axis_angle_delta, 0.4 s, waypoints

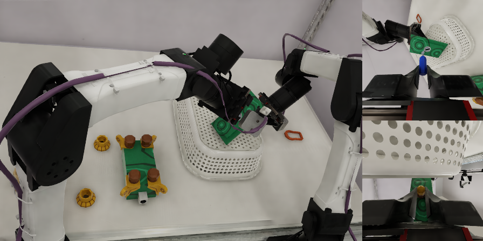R 314 -194 127, -23 69 -69, -95 -32 0, 22. L 277 -102 233, 25 -74 -63, -46 48 -75, 21. Camera -249 190 731, 66 -24 -71, -15 -97 19

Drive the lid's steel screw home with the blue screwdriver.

right gripper: 0.0
left position: -0.5 -0.2 -1.7; rotation: -0.23 0.78 0.59 53.0; gripper: 0.0
